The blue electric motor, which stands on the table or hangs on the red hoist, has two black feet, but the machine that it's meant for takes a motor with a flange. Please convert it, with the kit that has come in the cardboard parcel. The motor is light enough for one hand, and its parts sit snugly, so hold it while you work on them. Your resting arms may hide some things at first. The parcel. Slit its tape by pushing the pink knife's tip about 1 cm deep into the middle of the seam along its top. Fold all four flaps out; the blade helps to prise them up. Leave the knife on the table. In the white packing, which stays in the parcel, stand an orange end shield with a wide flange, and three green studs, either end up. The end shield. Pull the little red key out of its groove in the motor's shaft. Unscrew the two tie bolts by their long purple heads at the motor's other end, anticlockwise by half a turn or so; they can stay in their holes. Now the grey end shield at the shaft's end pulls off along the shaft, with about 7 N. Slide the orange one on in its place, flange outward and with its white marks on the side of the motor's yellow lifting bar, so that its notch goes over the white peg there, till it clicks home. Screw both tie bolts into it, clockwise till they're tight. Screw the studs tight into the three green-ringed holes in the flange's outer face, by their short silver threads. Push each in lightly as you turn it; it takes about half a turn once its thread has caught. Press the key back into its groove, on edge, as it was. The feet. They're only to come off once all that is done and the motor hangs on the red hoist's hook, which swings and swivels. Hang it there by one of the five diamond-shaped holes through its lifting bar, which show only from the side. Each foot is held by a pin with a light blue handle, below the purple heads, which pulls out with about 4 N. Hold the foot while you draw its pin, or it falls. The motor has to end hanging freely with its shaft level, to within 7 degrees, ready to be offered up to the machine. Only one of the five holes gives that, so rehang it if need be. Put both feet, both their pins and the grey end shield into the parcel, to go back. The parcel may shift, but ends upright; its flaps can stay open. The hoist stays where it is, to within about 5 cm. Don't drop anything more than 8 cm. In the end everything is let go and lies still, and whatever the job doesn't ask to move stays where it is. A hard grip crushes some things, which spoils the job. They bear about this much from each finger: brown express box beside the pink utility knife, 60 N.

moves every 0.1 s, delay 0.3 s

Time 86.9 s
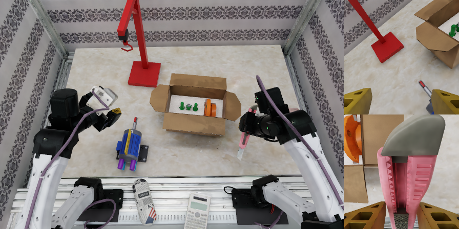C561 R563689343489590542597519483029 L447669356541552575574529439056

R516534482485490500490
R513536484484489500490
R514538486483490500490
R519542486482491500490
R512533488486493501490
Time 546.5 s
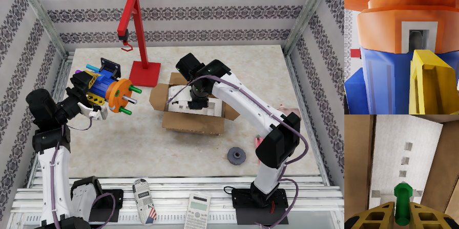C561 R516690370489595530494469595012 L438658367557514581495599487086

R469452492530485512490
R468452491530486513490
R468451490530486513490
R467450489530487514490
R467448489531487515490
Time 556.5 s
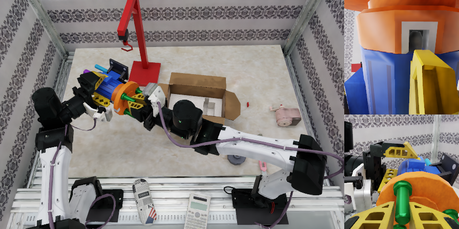C561 R466650347413498549549517586012 L444658366564514576494599487086

R502498498432497540490
R503497498431497541490
R503498498432497540490
R503499498433497539490
R503499498432497539490
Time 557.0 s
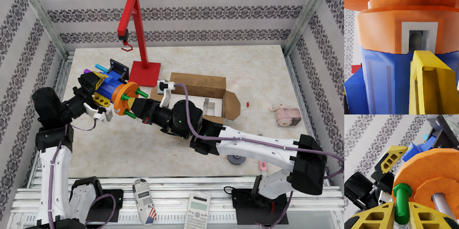C561 R466650346413498549521589540012 L444658366564514575493599488086

R503499498450498529490
R503499498468499519490
R503500498484500510490
R503500498491500506490
R503500498495500504490
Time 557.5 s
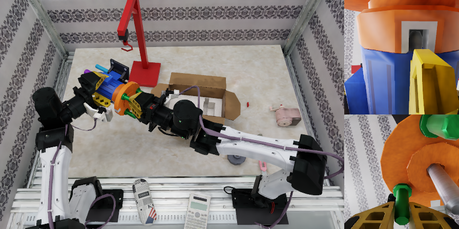C561 R466649346413498549481594470012 L444658366564514575493599488086

R503500498497500502490
R500500500500500500490
hold
hold
hold
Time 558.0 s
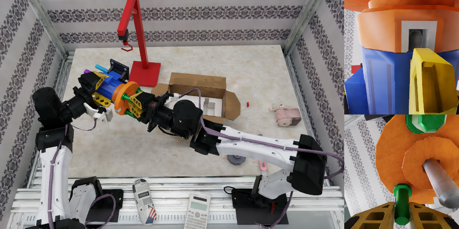C561 R466649346413498550475588460012 L444658366564514575493599487086

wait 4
R502500499
R503500498
R503500498501500499514
R503500498501500499509
R503501499501500499507
R503501499 L493502505500496501490
R503503500 L492504506499495501490
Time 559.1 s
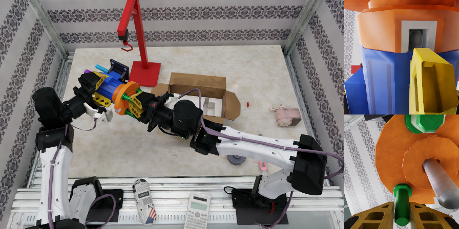C561 R466649346413498549475588460017 L445658365566514574494599487086

R503503500 L492504506499495501490
R503504501 L493504505499496501490
R502503501520502487500 L494504505499496501490
R502503501540503476500 L494504505499496501490
R501503501556504467500 L495504504499497501490
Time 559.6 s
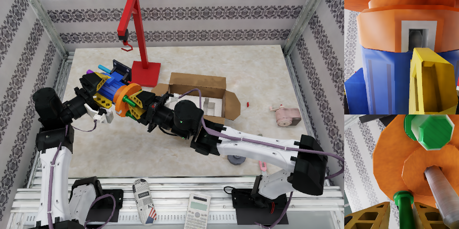C561 R466648346413497549474588460021 L446657364568513572494599488086

R501504502564505463500 L496503503
R501504503568505460500 L499503501
R502504505570506459500 L502502500
R502504505571506459500 L503502499
R501504504572506458500 L501503500
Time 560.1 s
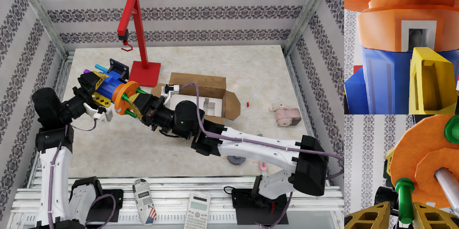C561 R466648345412496548500600508021 L444657365564513575494599488086

R501504504552504469500 L500503501
R501504504533504480500 L500502501
R501505504516503489480
R501504504508502493480
R500503502504501496488
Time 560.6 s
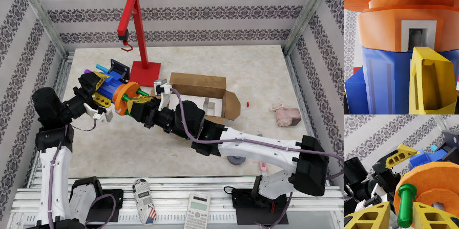C561 R466648345412496548537558572021 L445657365566513574493599489086

R499503501502500497488
R499503501501500498488
R499503501490499504490
R499503501480499510490
R499502501470498516490
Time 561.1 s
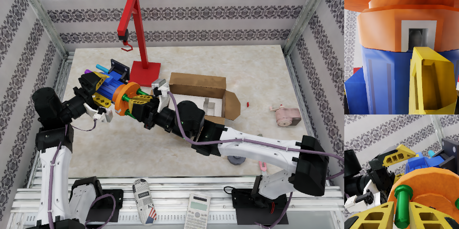C561 R467648346413497549542547578013 L445658365566513574493599488086

R499502501465498519490
R499501500463498521490
R499501500462498521490
R499501500461498521490
R498501499461498522490
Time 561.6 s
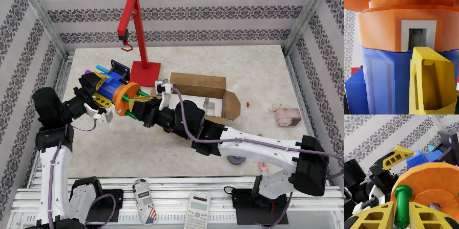C561 R467649346413497550535567565013 L445658365566514574493599487086

R498501499461498522490
R498501499461498522490
R498501499461497522490
R498501499461497522490
R498500499461497522490
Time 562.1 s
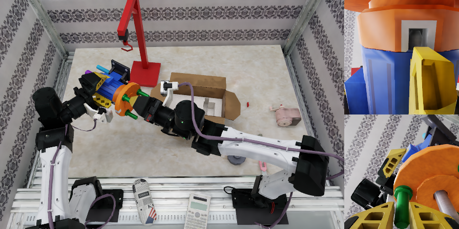C561 R467649346414498550515594531013 L445658365566514574493599487086

R498500499461497523490
R498500498460497523490
R500500500500500500490 L499498500
R500500500500500500490 L500495500
L500494500
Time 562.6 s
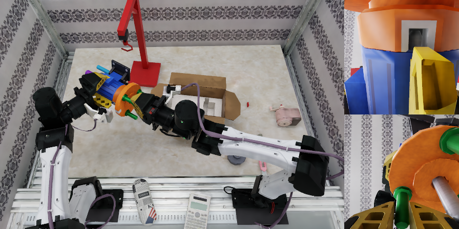C561 R467650347414499550496600494013 L445659365566515574493599487086

L500494500
L500495500
L500496500
L500497500
L500497500
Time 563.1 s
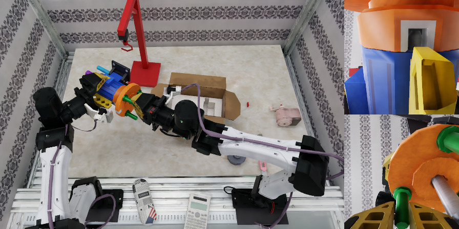C561 R467650347414500551495600492013 L445659365566515574492599487086

L500497500
L500498500
L500498500
R500501499490499506490 L500498500
R500501499481499511490
R500501499473499515490
R500500500500500500490 L500498500
R500500500500500500490
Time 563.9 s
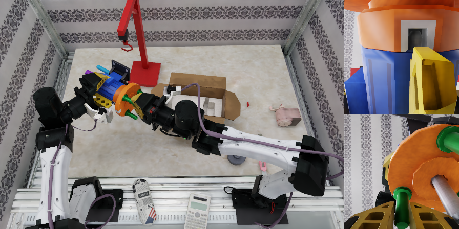C561 R467650347414499551495600492013 L445658365566514574492599488086

hold
hold
hold
hold
R500501500499500500514
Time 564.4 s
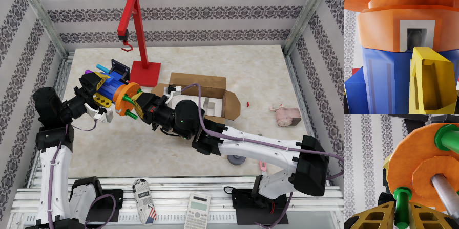C561 R467650347414499551493599490012 L445658365566514574492599489086

R500501500499500500512
R500502500499500500510
R499506500
R499506500
R499506500
R504506497 L497500500498498499490
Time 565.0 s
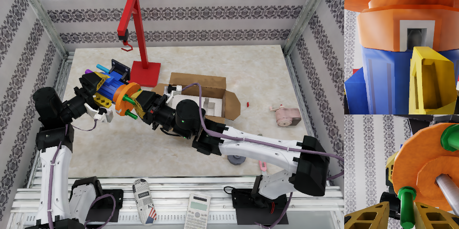C561 R468648347414498551492599491023 L445658365566514574491599489086

R509506494 L495501500498497499490
R514506491 L491501501498496499490
R518506488 L487501503498494499490
R515507491497500499500 L480502506498491499490
R511508496497501499500 L473503511498486500490
R508509499496502498500 L469504515498483501490
R507510499496502498500 L467506517497481501490
R507511500512503489500 L467506518497481501490
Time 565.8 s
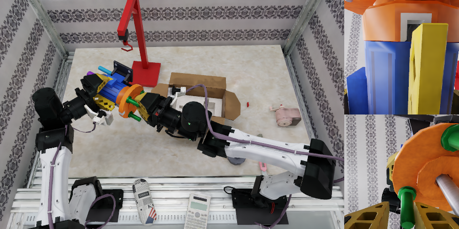C561 R471647344413496549492599493023 L448657362572512569493599491086

R507511500529504479500 L468506518497481501490
R507512500544505470500 L469507519497481502490
R504510500553505465500 L478508515500487506490
R502506501559504464500 L493508507503496510490
R502503501562504463500 L499507503505501511490
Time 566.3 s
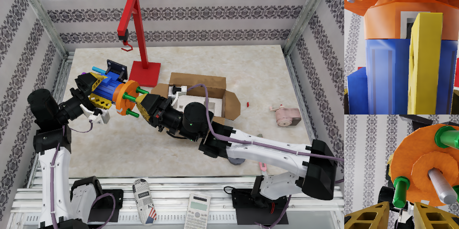C561 R472648344413497549499600506023 L442656364565511575500599486086

R502502501564504463500 L500506502506501512490
R501502500565503462500 L501505501506502512490
R501501500565503462500 L501504500506502512490
R501501500565503462500 L501504500506502511490
R509501499547505471500 L501502499506502509490
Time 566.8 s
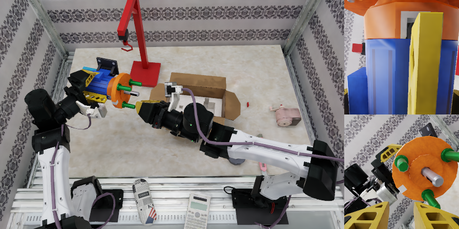C561 R472649344413499550536569564023 L438657367558512581504598482086

R516502498529506480500 L501500499506502508490
R530504497514509488500 L501499499505502506490
R539505495506511491500 L501499499504501505490
R538507495502511493500 L501499499502501503490
R539510497500512493500
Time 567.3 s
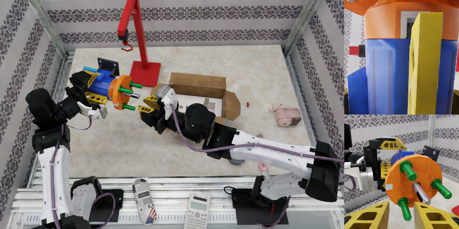C561 R476650344415501552552511585023 L438658367558514580498599484086

R540516499498512492500
R542522500497512492500
R532518500497510493500 L501498499
R532518502497509494500 L501498499
R534520503496509494500 L501498499
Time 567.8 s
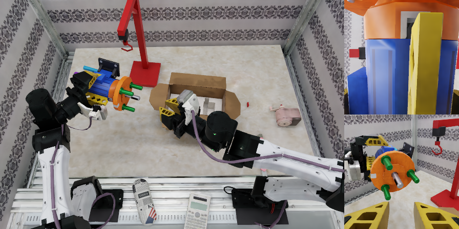C561 R492650342422504563563508578023 L438658367558514580494599486086

R541524504496510493500
R533518504497509495500
R535518507497510495500
R536522508496509494500
R542526509495510493500
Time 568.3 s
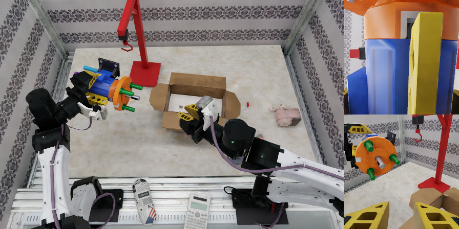C561 R506655341428509569570508571023 L438658367558514580494599487086

R533521507496508494500
R530522505496506494500
R531525505496506494500
R537529506495507493500
R527522502496503495500
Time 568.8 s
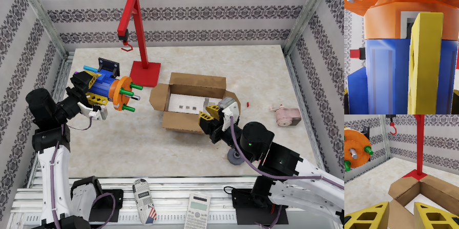C561 R521659343437512577578510562023 L438658367558514580494599487086

R525522502496502495505
R525524503496502495505
R530530505495503493500
R521524502496500494500
R519523502496498494500
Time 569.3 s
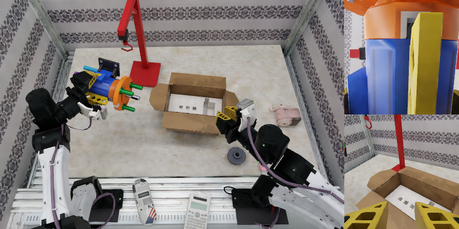C561 R536664346448515584585510551026 L438658367558514580494599486086

R519525503496498494500
R527528506496500493500
R516522502497497494500
R512521502497495495506
R512522504498494495506
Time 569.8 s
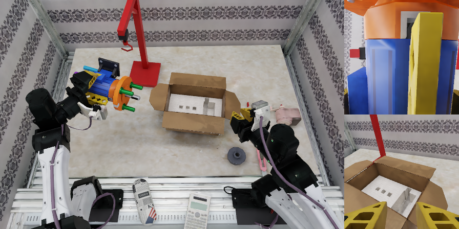C561 R551673350460522589592511539027 L438658367558514580495599486086

R521526509497497495500
R514520506498496495500
R509519509499494495500
R510521512499495495500
R519526518499499495500
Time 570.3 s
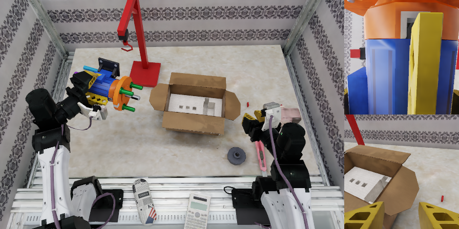C561 R564682353470528591595510528032 L438658367558514580495599486086

R516517516501499495500
R514513518503499495505
R515512521504500494505
R520518525503502494500
R517515522503501494500
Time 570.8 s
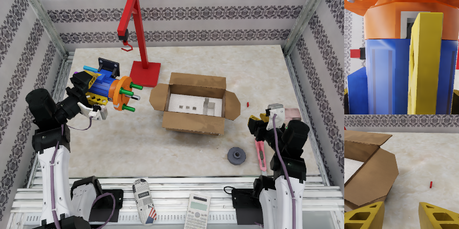C561 R572693357474537589597511523033 L438658367558514580495599486086

R516514524504502493500
R515513528505504492500
R518519532504506492500
R516514527504506492500
R512512529505506492500
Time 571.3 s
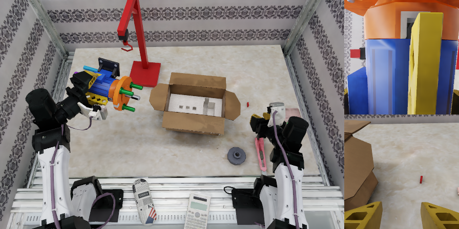C561 R579703364479541589598511518037 L438658367558514580495599486086

R508511532506507492500
R507517537505508493500
R507514530505508494500
R506511528505509495500
R503502529508508494500
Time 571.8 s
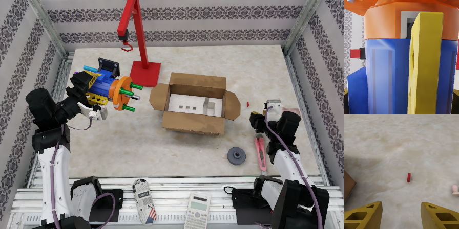C561 R583715373487547587599507511037 L438658367558514580495599486086

R500505529506507495500
R501503527506507495500
R503495526507506496500
R503489526509505496500
R501488525508504496500
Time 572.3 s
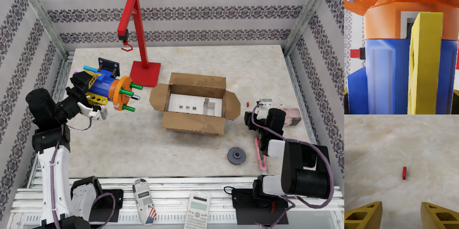C561 R582727379495553585600505502037 L438658367558514580495599486086

R499490522507503496500
R498493520506502497500
R499494519506502497500
R499495519505502497500
R498493519505502497500
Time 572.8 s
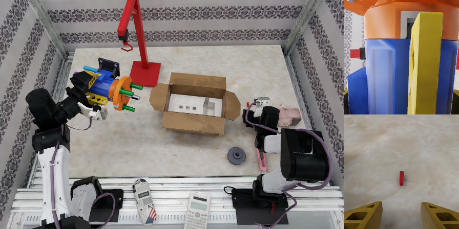C561 R582729384501552586600503497037 L438658367558514580495599486086

R498491517506501497500
R499490515506501498500
R499491513505500498500
R499491512505500498500
R499492512505500498500
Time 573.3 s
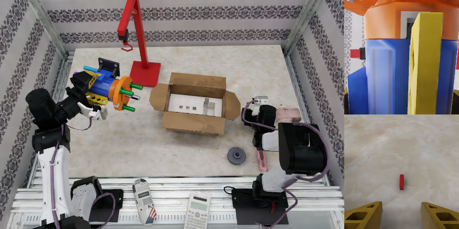C561 R582731386503552586600502495037 L438658367558514580495599486086

R499492512505500498500
R499493510504500498500
R499493507503500498500
R500496504
hold
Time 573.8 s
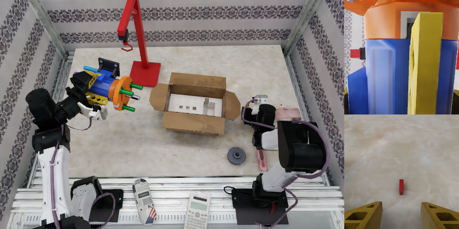C561 R582730388504550587600502495037 L438658367558514580495599486086

hold
R500502499
hold
hold
hold
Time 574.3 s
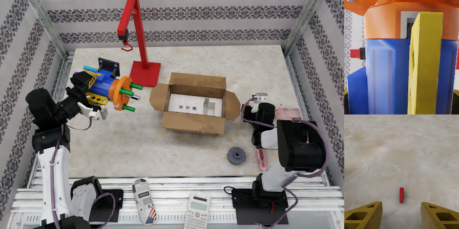C561 R582728389505547588600501494037 L438658367558514580495599486086

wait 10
R500504502
R500506505498499500500
R500511511497499500495
R500511514498499500495
R500511511
R499510509498499501500
R500505509
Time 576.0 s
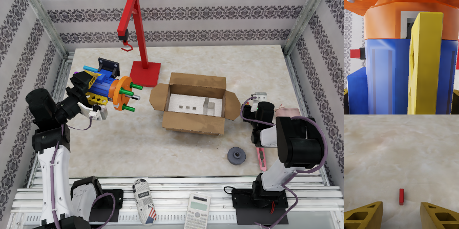C561 R582730391505549587600500495034 L438658367558514580495599486086

R500503511
R499504509
R499504508
R499502508
R500499509503499501500
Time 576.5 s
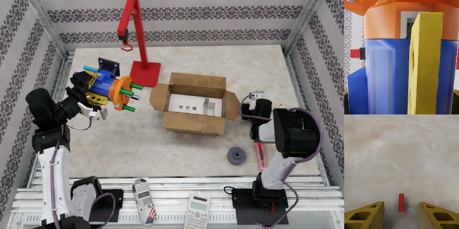C561 R582735395504553585600500495033 L438658367558514580495599486086

R500498509503499501500
R499496507504499501500
R500496505504499501500
R500497503503499501500
R500497503
